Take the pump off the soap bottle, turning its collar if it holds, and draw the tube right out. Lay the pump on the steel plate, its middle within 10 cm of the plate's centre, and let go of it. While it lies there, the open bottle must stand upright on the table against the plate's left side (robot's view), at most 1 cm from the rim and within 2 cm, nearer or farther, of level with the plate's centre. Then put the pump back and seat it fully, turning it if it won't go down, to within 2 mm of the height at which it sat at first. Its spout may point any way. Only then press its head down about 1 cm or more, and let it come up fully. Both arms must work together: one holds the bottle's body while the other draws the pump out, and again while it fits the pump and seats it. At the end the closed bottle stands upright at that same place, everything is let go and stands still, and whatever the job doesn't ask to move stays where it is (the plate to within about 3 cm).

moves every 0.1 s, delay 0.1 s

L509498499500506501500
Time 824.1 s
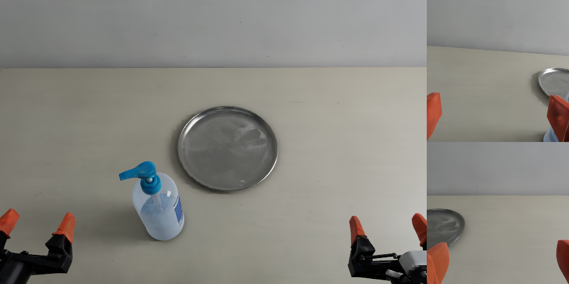C557 R572633302498520598600504502099 L431631302511522597599492490100

L519497498501512502500
L530495496502518503490
L536493493502522502490
L539491490503524503489
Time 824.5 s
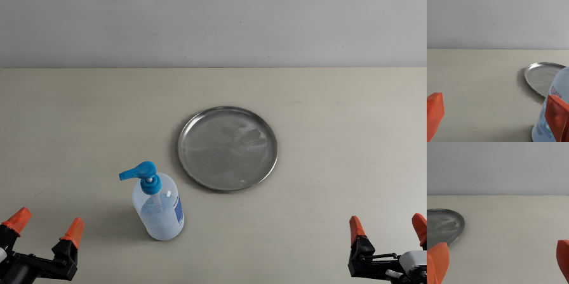C557 R572633302498520598600504502099 L438631301524522595597495476093

L541489487503525502494
L540488485503525502491
L540487484503525502493
L536486488503521501493
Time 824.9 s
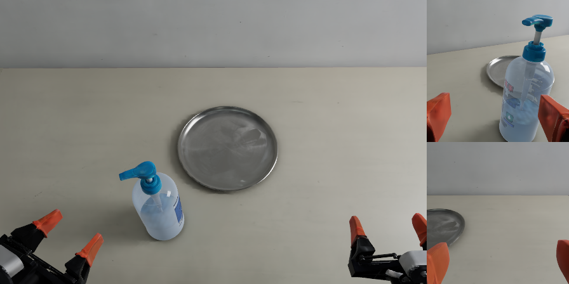C557 R572633302498520598600504502099 L450630296549522585587499450081

L534486492503518501495
L528486503502511499500
L522486511502506499500
L517487515502502498500
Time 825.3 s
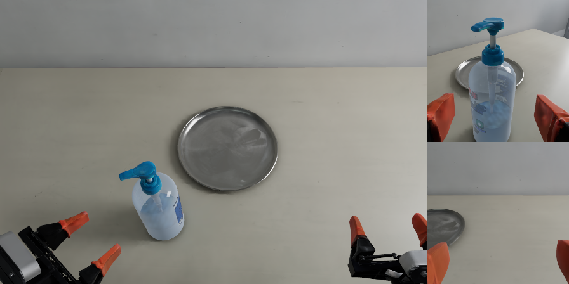C557 R572633302498520598600504502099 L461628294563522574576502435076

L511488511
L509491509
L508493508
L509493509
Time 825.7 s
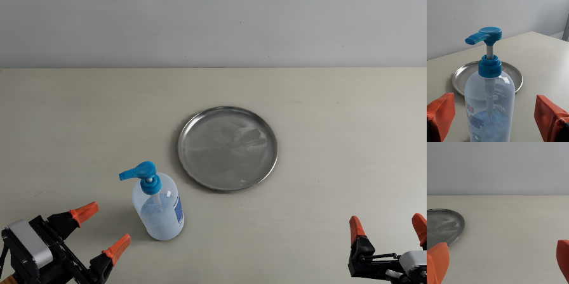C557 R572633302498520598600504502099 L463626297564522574576503435076

L509493508
L509493508
L508493508
L507494507
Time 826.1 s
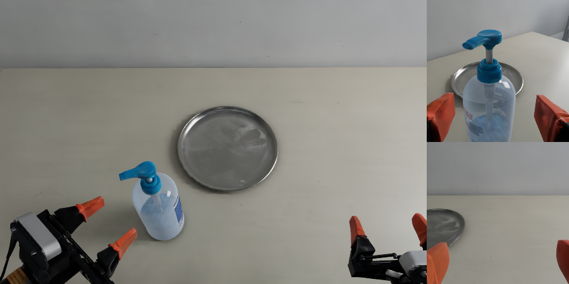C557 R572633302498520598600504502099 L465626299564522574575503434076

L506494505
L504494503
L503494502
L502494502
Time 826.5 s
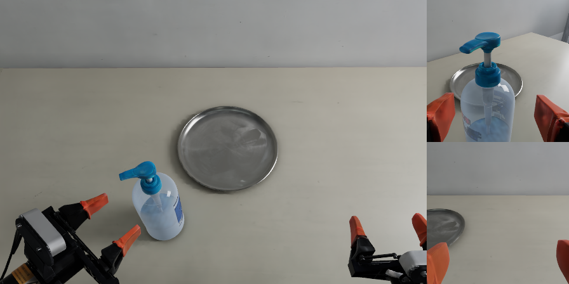C557 R572633302498520598600504502099 L466626300564521574575502434076

L502495502
L502495502
L501496502
L501497501
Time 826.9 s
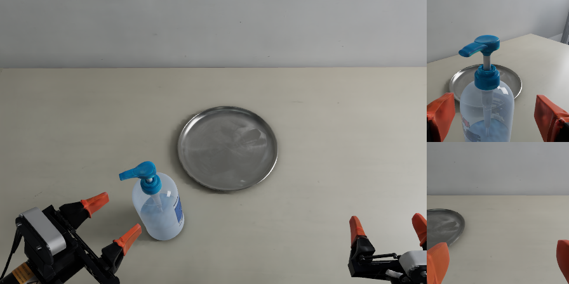C557 R572633302498520598600504502099 L467625300564520574575502434076

hold
hold
hold
hold
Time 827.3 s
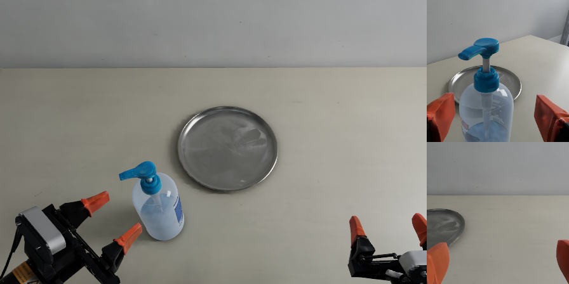C557 R572633302498520598600504502099 L467625300565520574575502434076

L503503507498499502500
L506506514497498503500
L510508522496497504500
L513508526497497504500
L509505520498498502500
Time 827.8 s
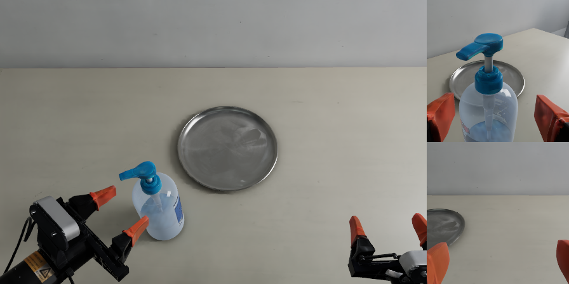C557 R572633302498520598600504502099 L470628306562527574576502435076

L509504517499498501490
L508504515499499500490
L509504515499499501495
L508503512
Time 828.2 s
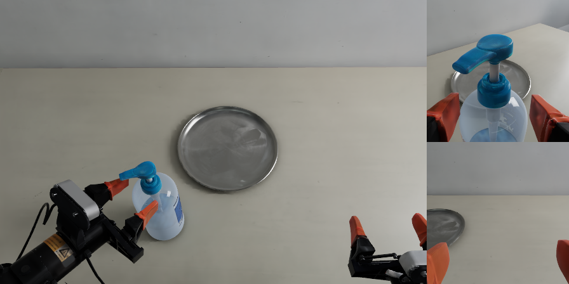C557 R572633302498520598600504502099 L473629311560529574577503436066

L505501507
L504501506500500500494
L504502506500500500494
L505502507
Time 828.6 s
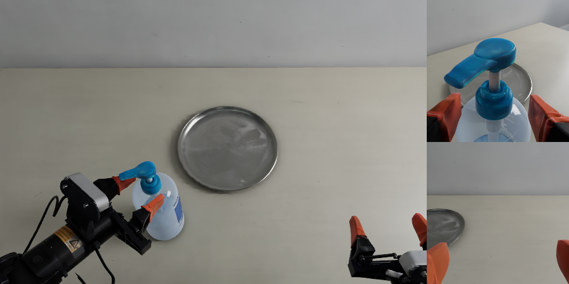C557 R572633302498520598600504502099 L475630314560530574577502437061

L505502507
L505502506
L504501505
L503500503
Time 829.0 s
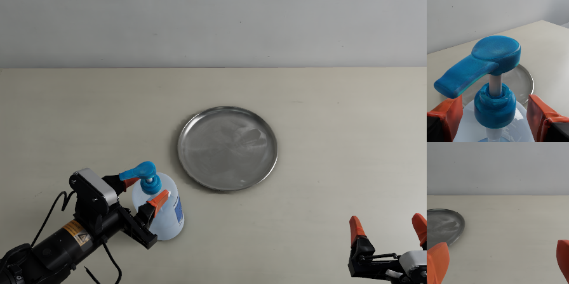C557 R572633302498520598600504502099 L477631316560531574577502437061

hold
hold
hold
hold
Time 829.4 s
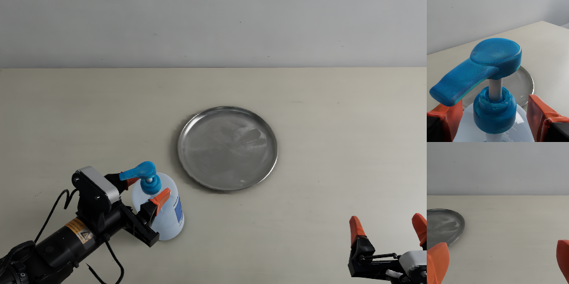C557 R572633302498520598600504502099 L477631317560530574577502437061

L500498499500500500483
L500497499500500500483
L499497500500500500460
L499499499500500500460
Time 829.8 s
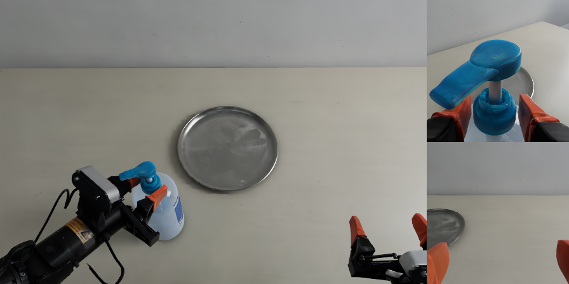C557 R572633302498520598600504502099 L477631317560530574577502437041

L499499499500500500465
L499499499500500500465
L499499498500500500465
R498495511498500500500 L500490499501500499490
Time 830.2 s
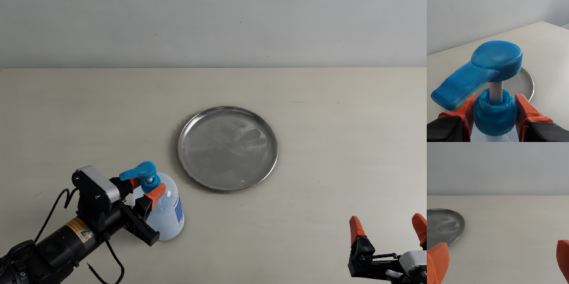C557 R572633302498520598600504502099 L477631317560530574577502437037

R496490522496499500500 L501480500503500498490
R495487534495499499500 L501472505504500497490
R494485541496499499500 L501463510506501496490
R494487540496499499500 L502457513508501494490
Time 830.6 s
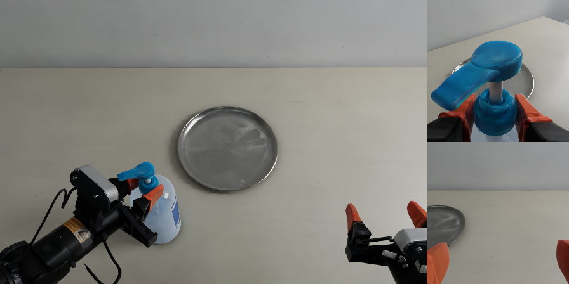C557 R571632309497527596600504502099 L476631317559534573577502437037

R493491542497499499500 L501454519510502493490
R492495543497498499500 L501454524510503493490
R490498545498497498500 L500456527509503493490
R493497532 L504464519508504494490
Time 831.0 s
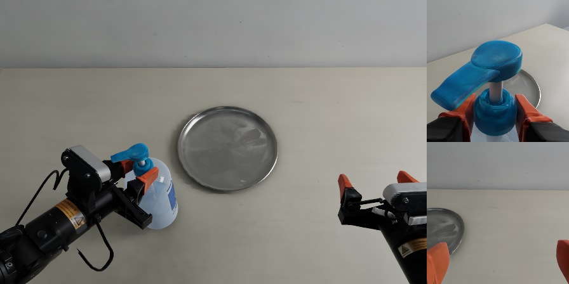C557 R569630322496533594600504503099 L474623323559531575578503437037

R488497531501496498500 L503470523506505494490
R482498533502494498500 L501474531505505495490
R477498538502492497500 L498475538505505495490
R472496537504490497500 L499476539506505495490
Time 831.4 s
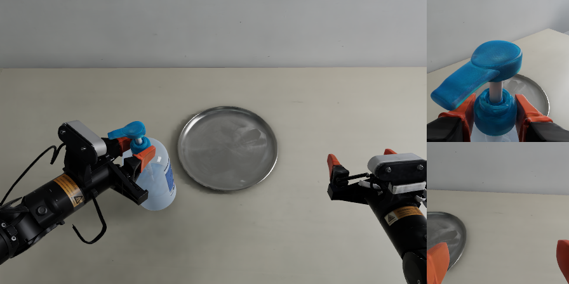C557 R565630332492534594600502507099 L473620332560530574577504436037

R468495535505488497500 L499478539506505495490
R465496533505487497500 L499480539505505495490
R473495524505490498500 L501481528505504495490
R471498521504490499500 L501481526505504496490
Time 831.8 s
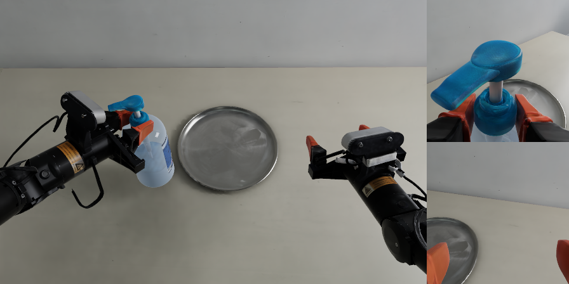C557 R556630344482531593598498520099 L471620346562530573575504434037

R467501521504489499500 L501482528505504496490
R460503524505487499500 L499482534505504496490
R469502518504489499500 L500481526505504495490
R468504515504489500500 L500483522505505495490
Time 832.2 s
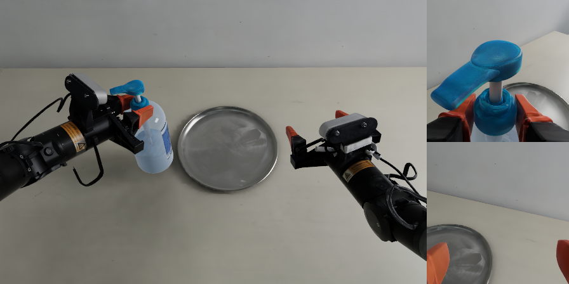C557 R547631350473529592595496530099 L470620354563530571574504433037

R463506515503488501500 L502486520505506496490
R458509517504486501500 L502488522505507496490
R466506512503489501500 L502486516505506496490
R466508509503489501500 L503487512504506496490
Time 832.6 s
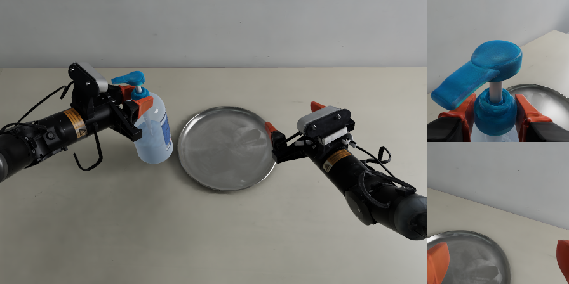C557 R536634356460526588590495542099 L469623361567530568571504429037

R463511508502488502500 L504489509504507496490
R457514509503485502500 L504492509504508496490
R466511506502488502500 L504489507504506496490
R465512503502488502500 L503490504504505496490
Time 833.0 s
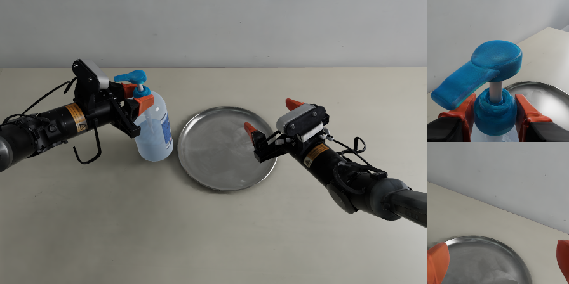C557 R526637359451524584585496552099 L469626363570531564567503426037

R463515501501488503500 L504491502504505496490
R457518500501486503500 L504493501503505496490
R466514499501488502500 L504491501504504497490
R467515497501488503500 L503491501504503497490
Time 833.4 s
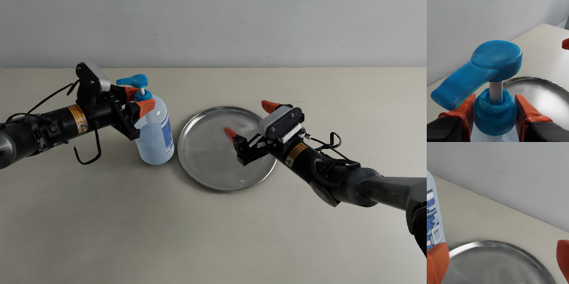C557 R514643359439522576577497563099 L469630363572532561564501423037

R465518494501487504500 L503491501504502497490
R460522493500486504500 L502492501503501497490
R468517493500488503500 L502491501503501497490
R469518490500488504500 L502494501502501498490
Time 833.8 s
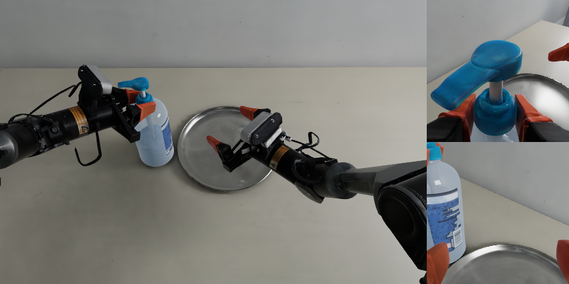C557 R503649358429520567569499573099 L469631363573533560563502423037

R469518489500488504500 L501497501501501498490
R470520488499488504500 L501499501
R473517488499489504500 L501500501500500498490
R477514489499491503500
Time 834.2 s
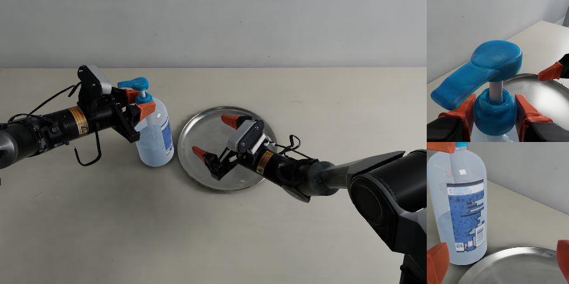C557 R495654356421518559560502580099 L469631363573532560563502422037

R481511491500493503500
R485510492500494503500
R488509492500495502500
R490507493500495502500
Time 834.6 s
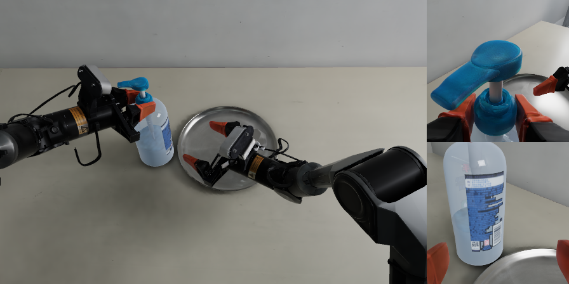C557 R491657354418516555556504583099 L469631363573532560563502422037

R490506493500495502500
R490506494499495502500
R490507494499496502500
R491506494499496501500
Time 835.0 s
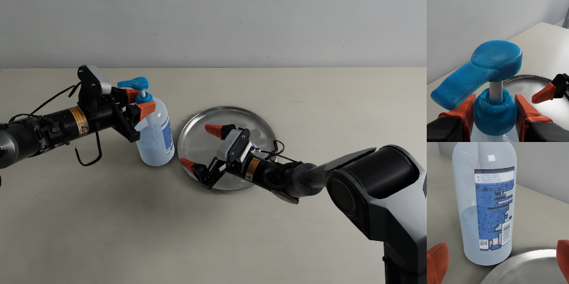C557 R488659353415515551552505585099 L469631364573531560563501423037

R494504495500497501500
R496502496
R497502497
R497502497
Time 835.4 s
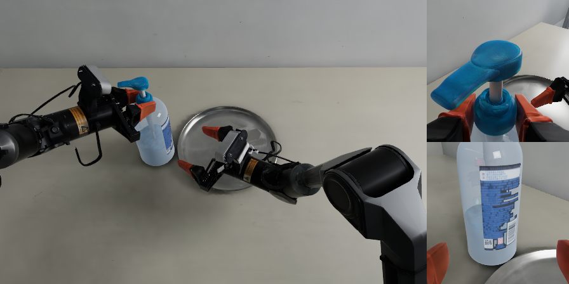C557 R487660352415515550551505586099 L469631364573531560563501423037

R497502497
R498501498
R498500499
R499500500
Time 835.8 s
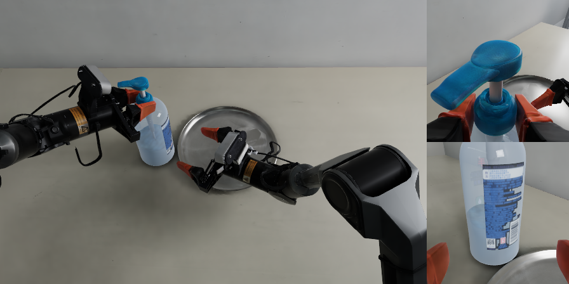C557 R487660351414515549550506586099 L469631364573531560563501423037

hold
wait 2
R491502502
R482504505500500501500
R472506508500499502500
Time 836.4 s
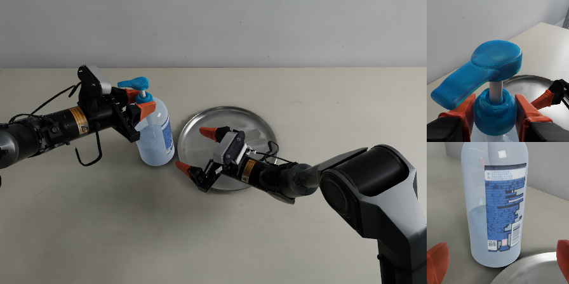C557 R485660351413514548549505587099 L469631364573531560563501423037

R468509513500500502500
R467509516
R470509516
R479507513
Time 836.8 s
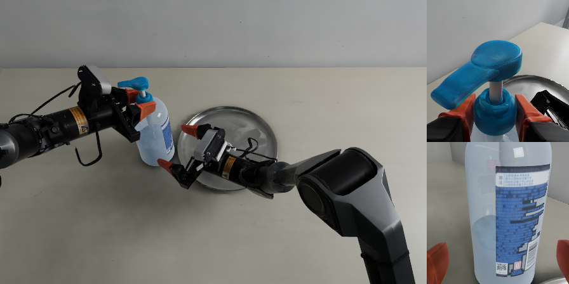C557 R474662355412510546547505588099 L469631364573531560563501423037

R484506512
R486506512
R487505511
R490504510
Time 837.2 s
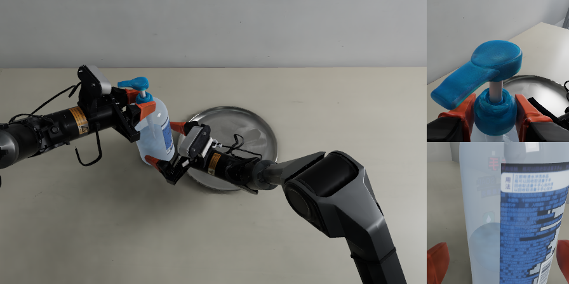C557 R467663358412510546547505588099 L469631364573531560563501423037

R493504509
R493504508
R494504508
R494504508
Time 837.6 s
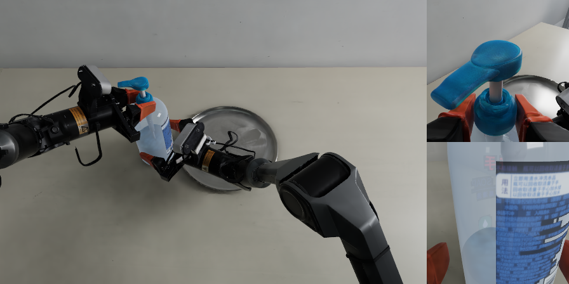C557 R463664360412510546547505588099 L469631364573531560563501423037

R494503507
R497503506
R500502505
R501502504
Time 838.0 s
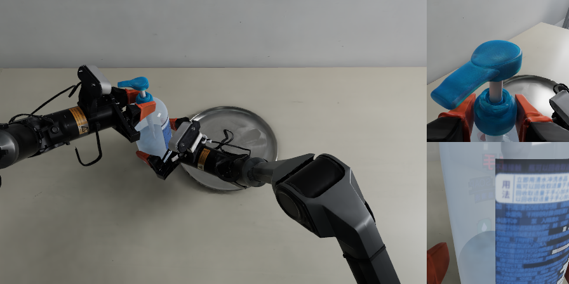C557 R462664361412511546547505588099 L469631364573531560563501423037

R502502504
R502502504
R502502503
R501501503
R501501502
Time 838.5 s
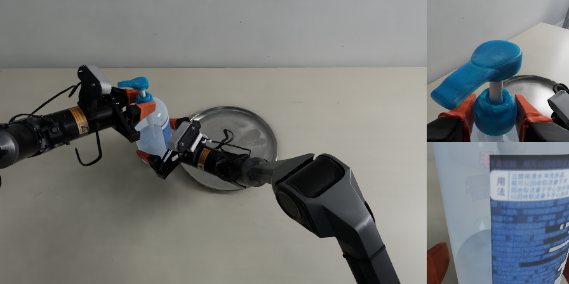C557 R462665361413512548548506587099 L469631364573531560563501423037

hold
hold
hold
R500499500501500501460
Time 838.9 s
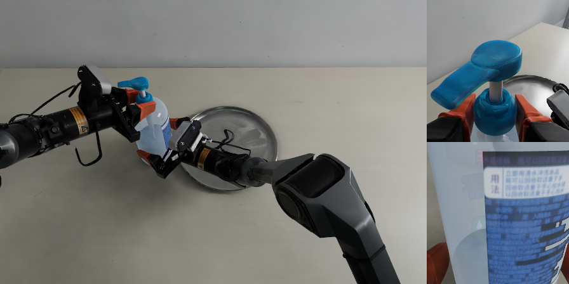C557 R462665362413512548549506587099 L469631364573531560563501423037

R500499500501500501460
R500499500500500501460
R499499499500499501460
R499499499500499501460
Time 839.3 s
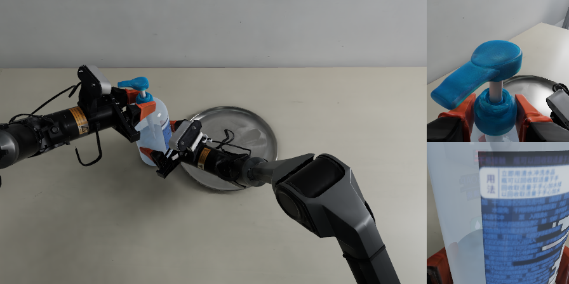C557 R462665362413512548549506587080 L469631364573531560563501423037

R499499499500500501460
R500499500500507500490 L500499501500495500490
R501499501501515500490 L500499502500490500490
R502500502500522500490 L500500503500486501490
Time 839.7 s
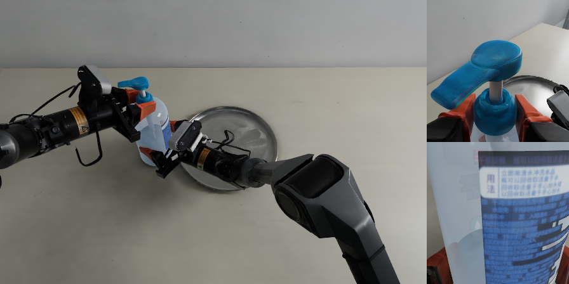C557 R462665363416511553554506584080 L469631364572531563565502424037

R503500503500524500490 L499500504499484500490
R504500503499525499490 L499499504499483500490
R505500502499524498490 L498500503499483500490
R505500501499524498490 L498500503499483500490
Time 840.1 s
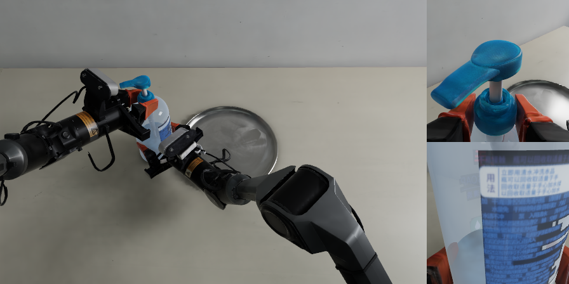C557 R462665365434510574575506566080 L470631366560531574577502437037

R505500501499524498490 L498499502500483501490
R504500502500524498490 L497499502500483501490
R504500502500524498490 L496499502500483502490
R504499502500524499490 L496499502500484503490
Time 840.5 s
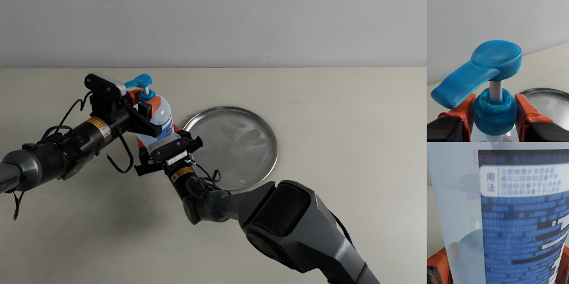C557 R463665366453511588588506546080 L470631367547531582587500450037

R505499502500524499490 L497499501500485503490
R504499501500516499490 L497498500500490503490
R503499499500508498490 L497497499499495503490
R502499499501503499490 L498495498499499503490
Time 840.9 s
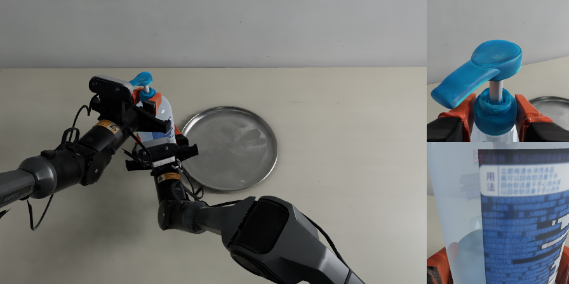C557 R464665367474511596597505526080 L470630368534531589593500464037

L499492499500500503490
R501498500 L500490499500501503490
R501498500 L500489499500501503490
R501498500 L500491499501501503490
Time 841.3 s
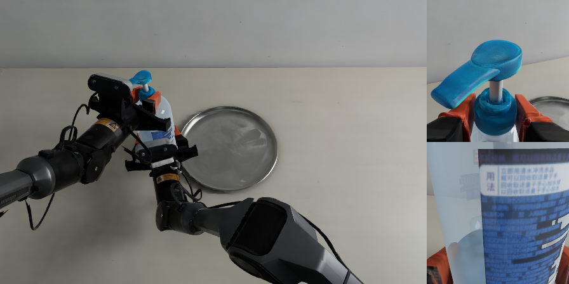C557 R464665367475511596597504524080 L470628368533532589594500465037

L500495499501501503490
L500499499500501503490
L500500499500501503490
L500500498500501503490
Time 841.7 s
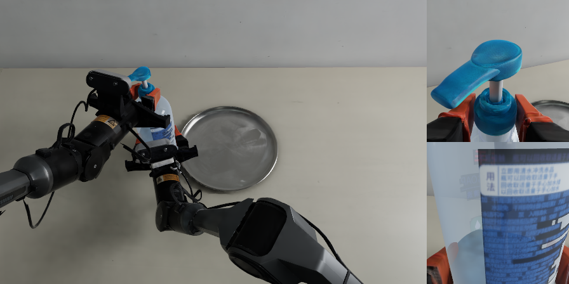C557 R464665367476511596597504524080 L470626368533531589594500465037

L500500498500501503490
L500500498500501503490
hold
hold
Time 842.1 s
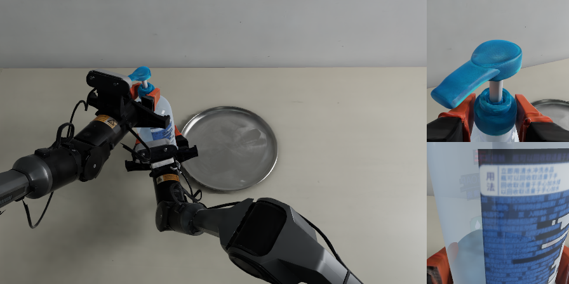C557 R464665367476511596597504524080 L470626368533531589593502465037

hold
hold
L500488500
L500476500501500499490
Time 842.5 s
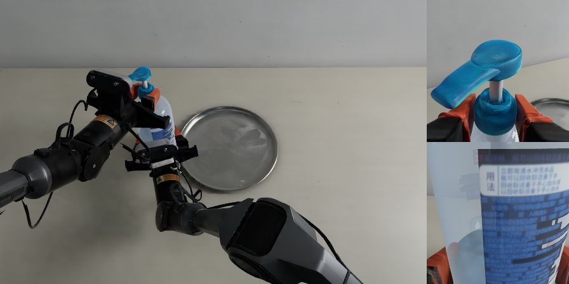C557 R464665367476511596597504524080 L470626367533532589593503464037

L500458500502501498490
L500446501503500498490
L498438500
L498434499
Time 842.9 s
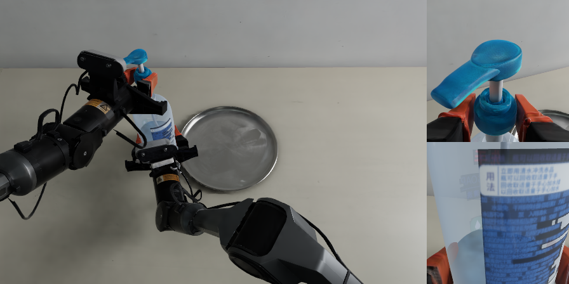C557 R464665367476511596597504524080 L470610368534529590593502464037

L496433497
L493434496
L497443497499502502490
L503451498499503504490
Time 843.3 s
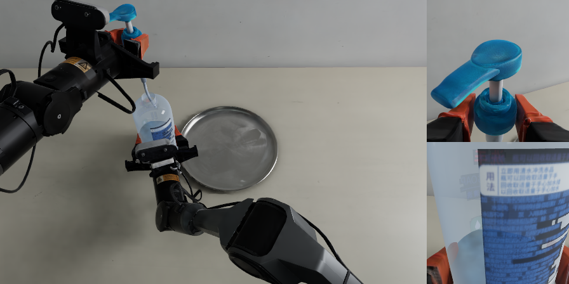C557 R464665367476511596597504524080 L469590367534528590593503464037

L516468502499507508490
L525483506499509510490
L535505510498512515490
L542519512497514517490
